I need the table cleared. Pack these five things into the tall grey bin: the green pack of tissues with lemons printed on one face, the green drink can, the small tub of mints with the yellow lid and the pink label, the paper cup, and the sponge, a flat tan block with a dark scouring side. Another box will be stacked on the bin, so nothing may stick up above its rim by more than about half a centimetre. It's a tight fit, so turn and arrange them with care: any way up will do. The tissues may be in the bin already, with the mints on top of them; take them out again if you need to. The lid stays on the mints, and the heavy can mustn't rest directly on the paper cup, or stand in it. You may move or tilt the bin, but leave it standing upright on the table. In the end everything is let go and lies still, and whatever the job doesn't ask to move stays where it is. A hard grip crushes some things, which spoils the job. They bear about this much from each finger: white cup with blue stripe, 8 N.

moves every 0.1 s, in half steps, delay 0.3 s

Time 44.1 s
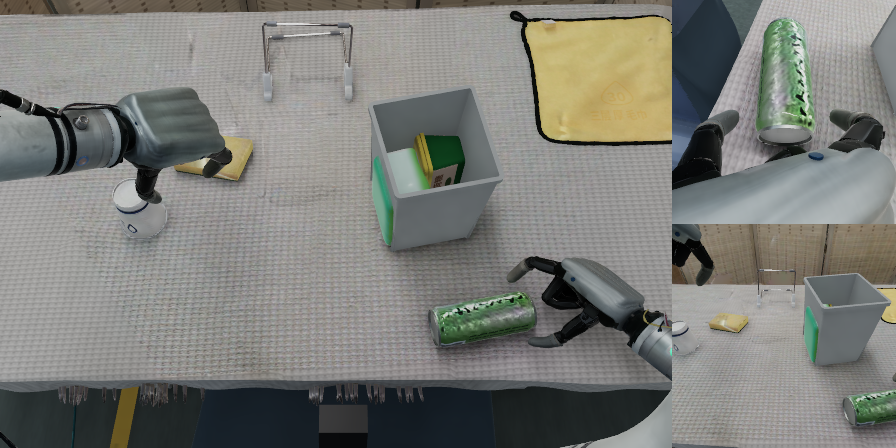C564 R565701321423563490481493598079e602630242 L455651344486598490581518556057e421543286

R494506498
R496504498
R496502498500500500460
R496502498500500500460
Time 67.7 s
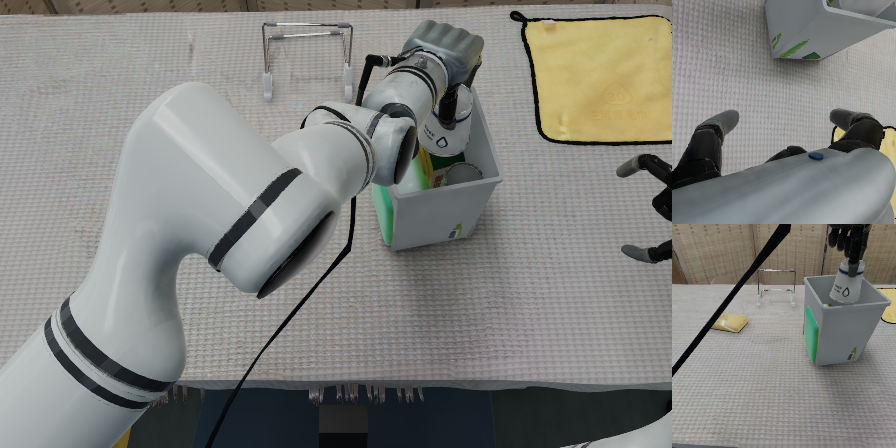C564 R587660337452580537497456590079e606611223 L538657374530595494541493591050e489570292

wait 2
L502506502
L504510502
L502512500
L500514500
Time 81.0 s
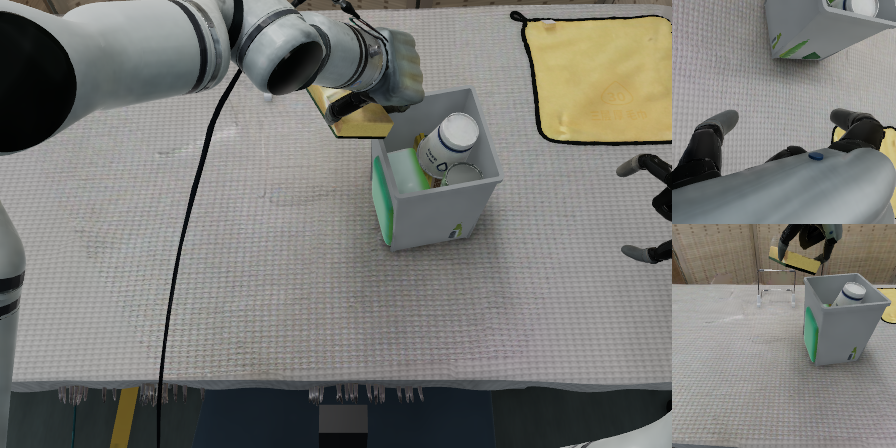C564 R587660337452580537497456590080e606611223 L508649366454588508583540538058e459556302

L553524481494508502490
L537514488496506502490
L518506495
L506504496
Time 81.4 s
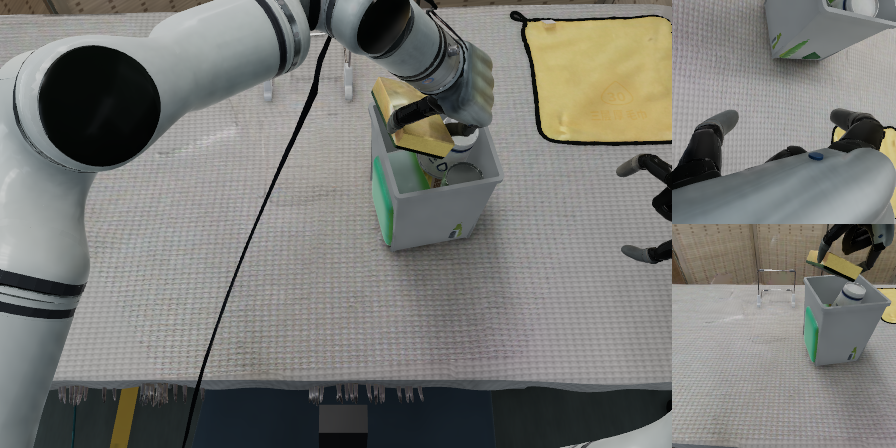C564 R587660337452580537497456590080e606611223 L526651361453588507587545519058e466567306

hold
hold
hold
L496518506504506506490
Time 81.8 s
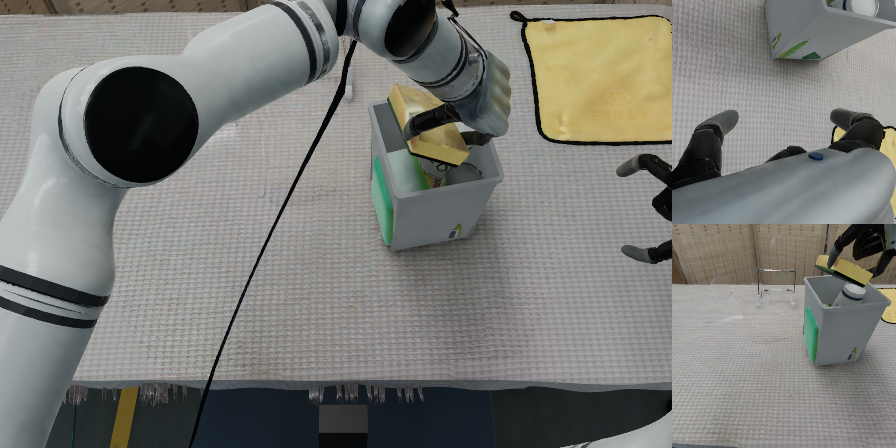C564 R587660337452580537497456590081e606611223 L529652360452588507587546516058e470570306

L491534512509514515490
L490548505505510510490
L494552500
L494532502
L496510500
L500500504
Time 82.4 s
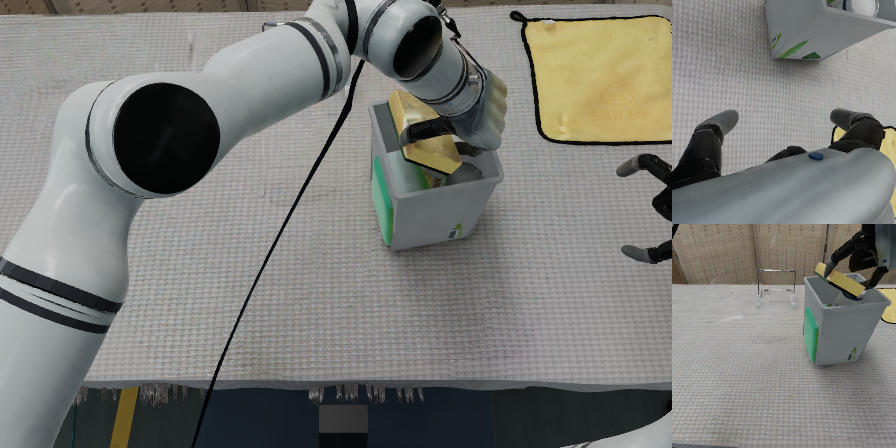C564 R587660337452580537497456590081e606611223 L529659361448585513586550513058e472574306

L498500504
hold
hold
hold
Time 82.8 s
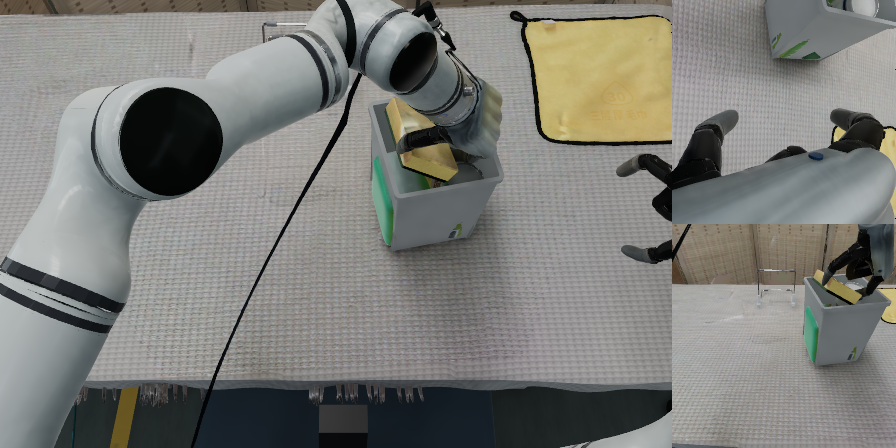C564 R587660337452580537497456590081e606611223 L528662361448585513585550513058e472575306

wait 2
L500504500
L500510500
L500512500
L498514498
L500514500
L500510498
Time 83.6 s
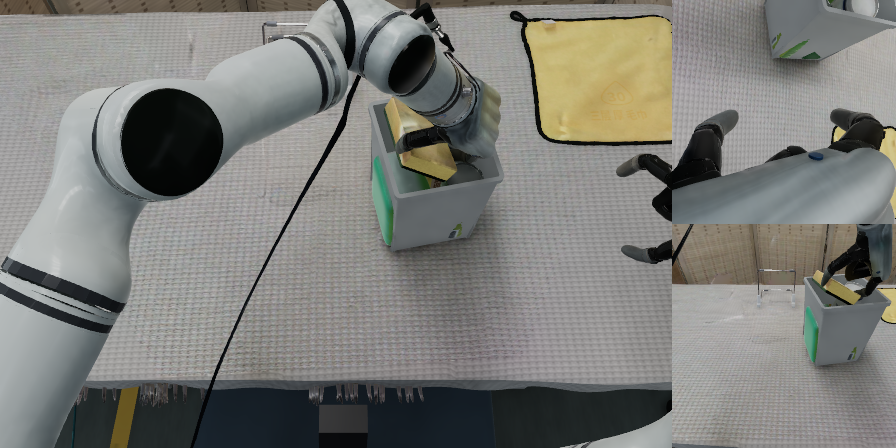C564 R587660337452580537497456590081e606611223 L528663361448584513585551513058e472576307

L500510498
L500514500
L498514498
L498506498
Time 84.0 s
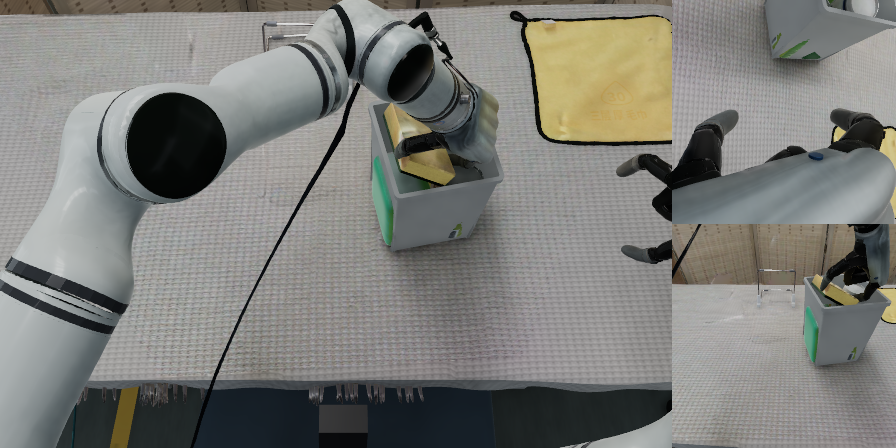C564 R587660337452580537497456590081e606611223 L528665361448584514585551513058e472577307

hold
hold
hold
hold
